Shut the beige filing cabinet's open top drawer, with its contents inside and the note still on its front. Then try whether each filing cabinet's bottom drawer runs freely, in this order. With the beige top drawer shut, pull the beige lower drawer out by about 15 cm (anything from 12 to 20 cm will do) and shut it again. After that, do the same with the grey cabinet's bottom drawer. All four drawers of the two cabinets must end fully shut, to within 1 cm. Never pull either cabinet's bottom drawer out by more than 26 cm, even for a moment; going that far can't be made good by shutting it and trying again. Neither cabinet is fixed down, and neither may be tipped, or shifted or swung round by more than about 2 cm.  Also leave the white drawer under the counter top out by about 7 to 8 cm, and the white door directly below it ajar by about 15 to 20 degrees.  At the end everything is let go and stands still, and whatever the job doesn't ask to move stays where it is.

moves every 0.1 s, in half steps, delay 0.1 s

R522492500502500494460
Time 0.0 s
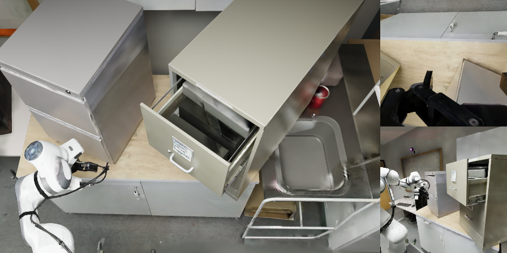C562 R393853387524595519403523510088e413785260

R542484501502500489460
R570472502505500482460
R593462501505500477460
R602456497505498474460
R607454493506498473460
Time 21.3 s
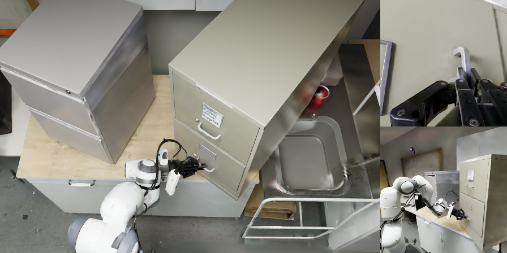C562 R514884405594529518476593472012e431788305

R542498556
R541498555
R540498552
R540498552
R540498552
R540498552
R540498552
R540498552
R540498552
R540498552
R522498529501498498490
R504500505500500500490
R499500497
R497500498500500500533
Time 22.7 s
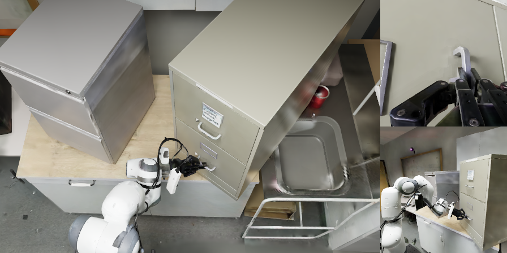C562 R515884406594529517476593472012e432789305

R495498497500500500533
R480494494500498500532
R464492493502496501523
R438488489501492503540
R419482485501488503540
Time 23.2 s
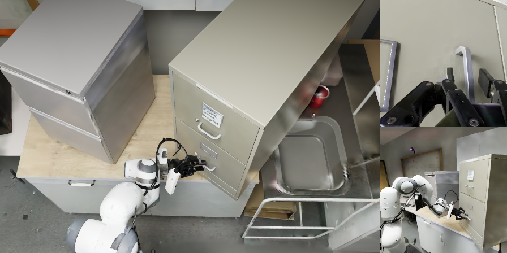C562 R512882406594529520477593472048e430788302

R427484484501490503540
R423482479502490504532
R420482477502490504523
R411480476502490504514
R403480480503490502506
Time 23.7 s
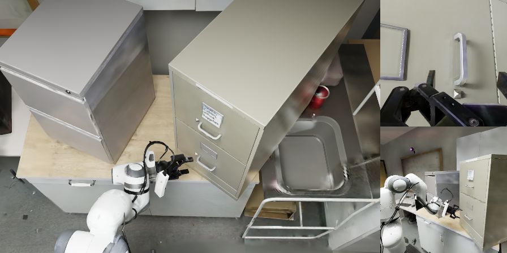C562 R499878404591530528478593471085e424785294

R400482485503488502500
R399486490503488502500
R403490495502488504500
R403492499502488504500
R404494505501488503500
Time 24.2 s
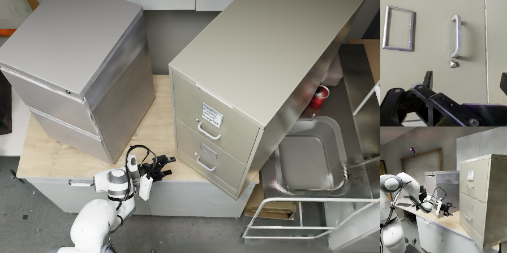C562 R480875403588531537479594472088e418783284

R403496506501488503500
R403496506501488503500
R403496506502488501500
R405496507502488501500
R405496507502488501500
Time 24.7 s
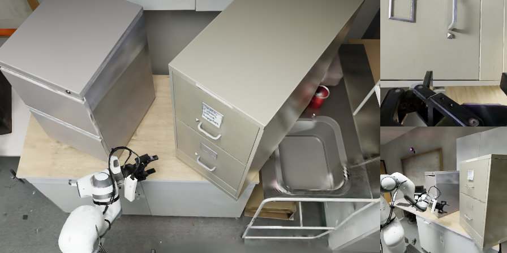C562 R461873405583531547480594472088e414783278

R405496507502490501500
R405496507502490501500
R404494509502490501500
R405494507502490501500
R405492507502490501500
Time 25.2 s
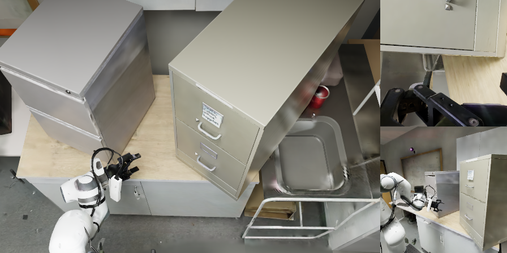C562 R440872407576532556482594471088e412784275

R405492510503490502500
R404492512504490500500
R405490515504492500500
R404490516503492502500
R401492517503492502500
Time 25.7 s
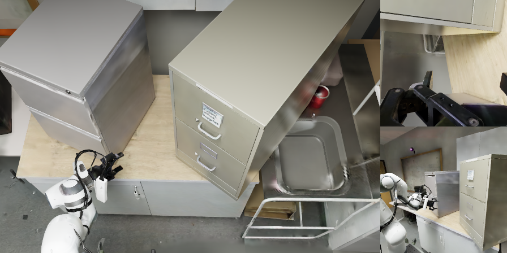C562 R424871408570532564484594471088e410784273

R400494518503492502500
R400496518503492502500
R400498521503492502500
R399502523502494504500
R399504523502494504500
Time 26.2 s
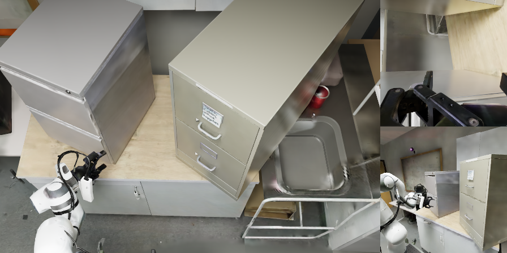C562 R406868409563531571486595471088e409784272

R397504523504494505500
R396506528504492505500
R396508532503492507500
R398508536503492507500
R405510555504490505500
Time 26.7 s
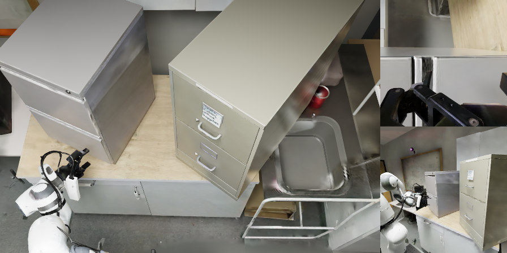C562 R388867411555531578487595472088e409784277

R411512571504488505500
R422514580506488506500
R443516570504494505500
R457520570504496505500
R468518568504496505500
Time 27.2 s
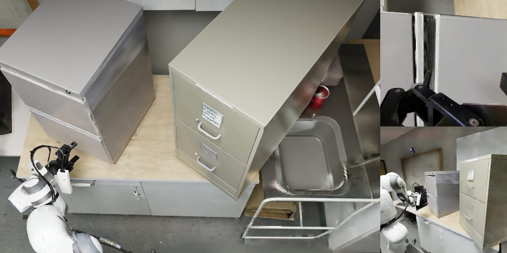C562 R375867419547530583489595472088e408784286

R475516565504496505500
R483516563504498505500
R486514558503500507500
R488514552503500507500
R488514547503500507500
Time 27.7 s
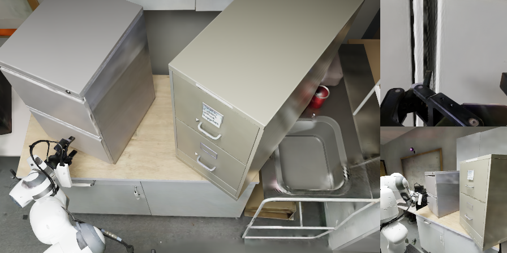C562 R372867426544529585490596473088e408785293

R489514546501498506500
R491516544501498506500
R491516544501498506500
R489516538501500506500
R491516532500500507500
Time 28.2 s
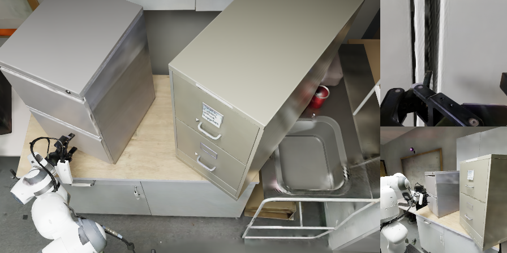C562 R371868430543528586490596473088e409786297

R491514528500500507500
R493512526501500506500
R495512526501502506500
R495512526501502506500
R496512521501502506500
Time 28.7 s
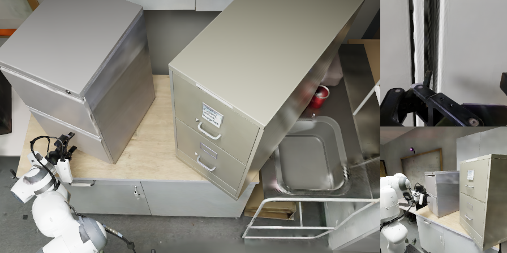C562 R370868431542529586490596473088e409787298

R496510517
R497506508
hold
R498496496
R500494493
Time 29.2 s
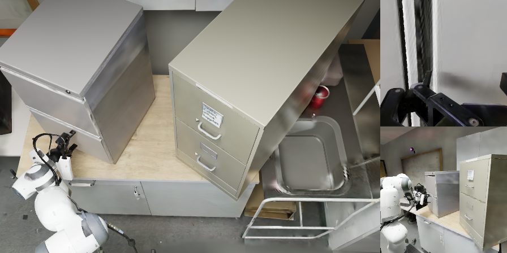C562 R370870435542530586487595473088e409788302

R502494494
R505494496
R505496496
R505498496
R505498496
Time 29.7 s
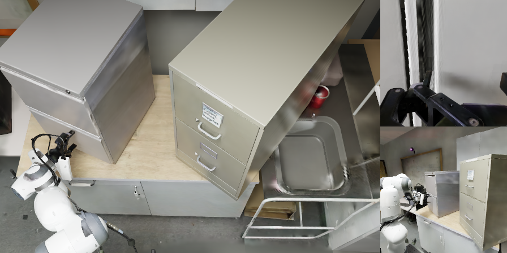C562 R369870434542529586487596474088e409788302

R503498495
R503498495
R503498495
R503498495
R503500495
R502500497
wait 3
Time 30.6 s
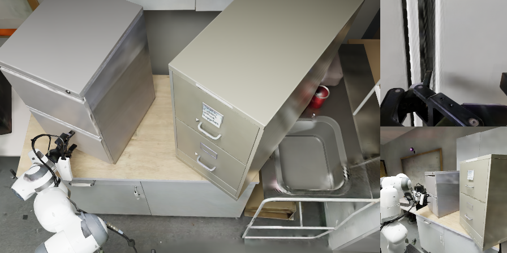C562 R370869434542529586488596474088e409787302

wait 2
R503504509
R510506518
R513506528
R513508535
R507508538
R501512539
R495518537
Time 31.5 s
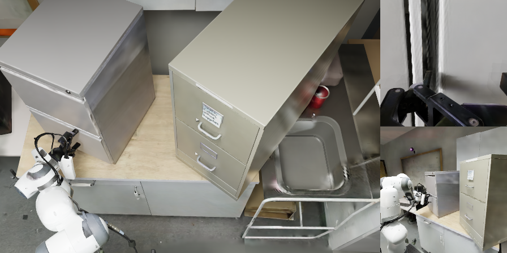C562 R374869436544528585488596475088e409788302

R494522539
R493526536497496505500
R493530533494496506500
R489548528491496506500
R486562525488496507500
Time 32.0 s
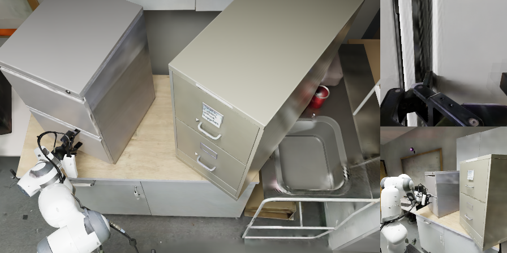C562 R375872438544529585488596473088e410788305

R481578514485496509500
R480598506482496510500
R468598484482496510500
R458598461482496510500
R447598435482496510500
R434598407482496510500
R436598411480496509500
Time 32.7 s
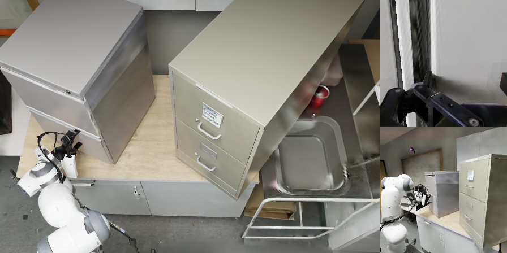C562 R374872437544529585487596474088e410788304

R437598414480494509500
R433598404480494509500
R428598394480494509500
R434598407480494509500
R436598411480494509500
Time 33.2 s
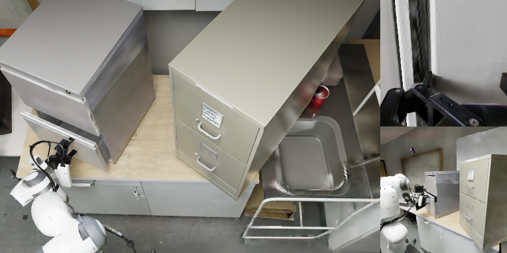C562 R369872427544529585487596475088e408787298

R433598404480494509500
R429598399477494509500
R435598413477494509500
R436598411477494509500
R443598427480494509500
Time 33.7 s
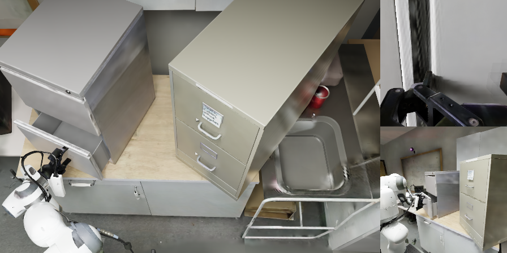C562 R365872416544528585487596475088e407786292

R443598427480494509500
R441598429477494509500
R441598429477494509500
R443598430477494509500
R445598434477494509500
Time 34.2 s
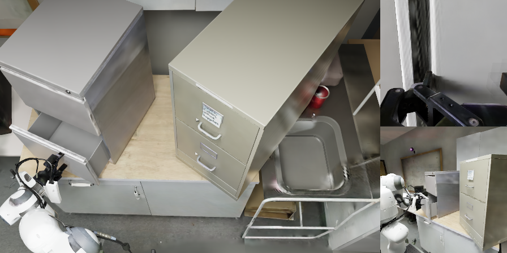C562 R362872410544528585487596476088e406785289

R448598437477494509500
R448598440477494509500
R449598443477494509500
R449598443477494509500
R451598447477494509500
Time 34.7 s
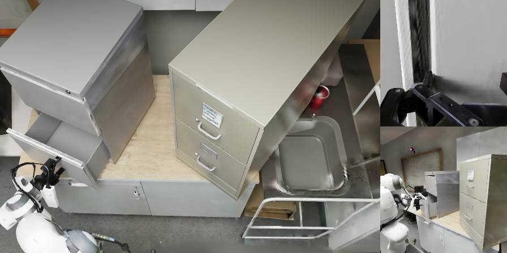C562 R360872406544528585487596476088e406785286

R452598452477494509500
R456598457477494509500
R457598460477494509500
R458598461477494509500
R458598461477494509500
R458598461477494509500
R458598461477494509500
R458598461477494509500
R469564485481494507500
R480532509488494504500
R484520518492494502500
R488506526494494501500
R491506532494494501500
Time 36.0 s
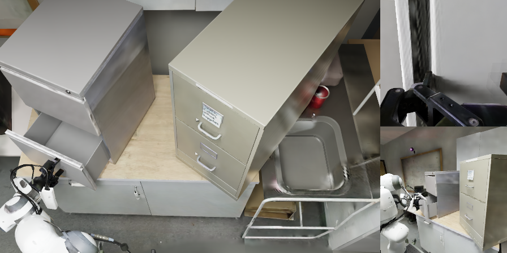C562 R359872404544527585487596476088e405785286

R493508536494494501500
R500508552494494501500
R508508569496496500500
R520508594496496500500
R530508612
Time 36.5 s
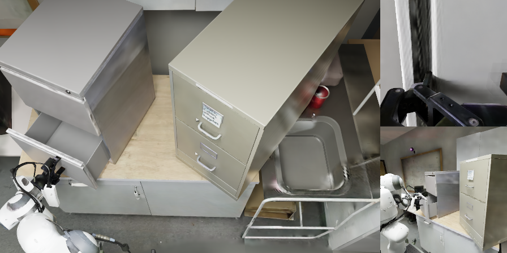C562 R361872408543527586488596476088e406785287

R525508602493498503500
R527508608493498503500
R529508609494498501500
R521508592
R521508592
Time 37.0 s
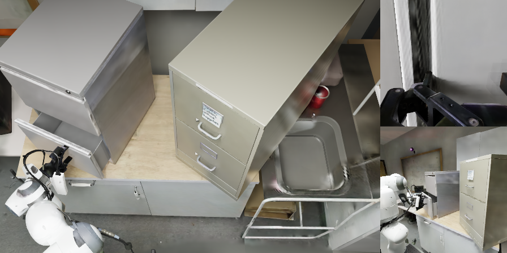C562 R367872422542527586487596476088e407786295

R521508592494498498500
R521508590494498498500
R520508587494498498500
R517508580494498498500
R514508574494498498500
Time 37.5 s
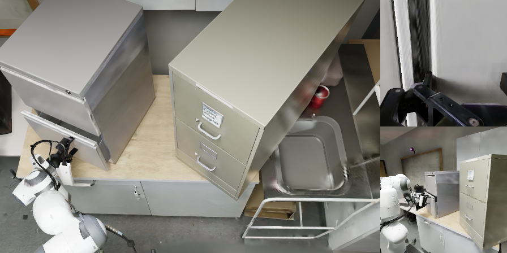C562 R371872432543527586487596476088e408787301

R510508566494496498500
R509508560494496498500
R506508557494496498500
R506508554494496498500
R505508551494496498500
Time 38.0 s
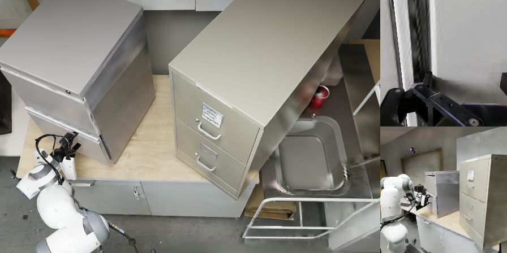C562 R373872436543528586486596476088e409788304

R505508551494496498500
R503508550494496498500
R503508550494496498500
R502508544495496497500
R502508542495496497500
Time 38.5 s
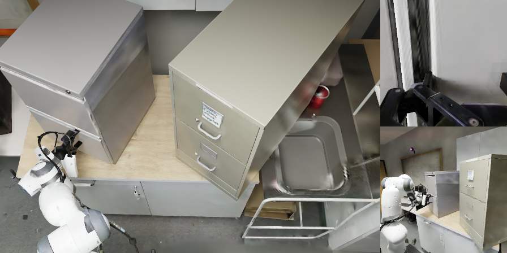C562 R375872439543528586486596476088e410789306

R498508539495496497500
R498508539495496497500
R498508539495496497500
R498508539495496497500
R498508539495496497500
R498508539495496497500
R487498513495496497500
R474490488495496497500
R463488462493494496500
R453486433493494496500
R459488431493494496500
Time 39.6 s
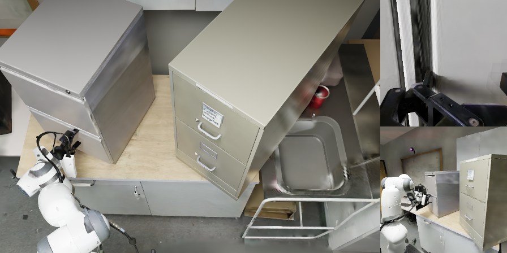C562 R371871436542529586486596475088e409788303

R462496418489492488500
R466502413485488483500
R464510408481486478500
R474508430485488483500
R489526436483486482460
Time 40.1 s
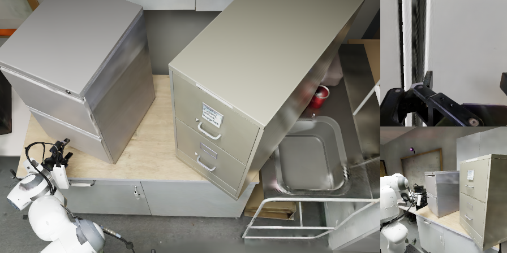C562 R365871423540530587494595469088e408786295

R503546440480482480460
R510558440476482478461
R522568448476482478470
R530570457479480477479
R537574465479480477488
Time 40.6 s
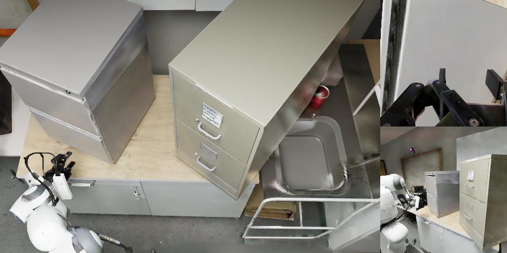C562 R367882412536536586509591459048e408785289

R527554480485484483500
R528556482485484483500
R525558483485480483500
R530570479481478481500
R524556485484484485500
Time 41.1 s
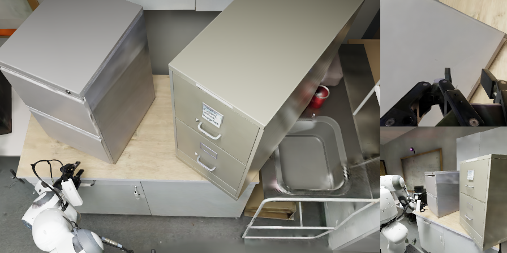C562 R374894407532539586522585453045e408785289

R524560485484484485500
R523566484483482482500
R528580482481480481500
R520566487484484485500
R520572487481484485500
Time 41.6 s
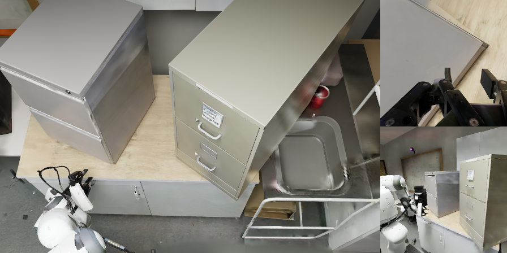C562 R381904402530542585533579449045e409785290

R520574487481482485500
R528584482479480481500
R519568489483484486500
R520574487481484485500
R521576485482482484500
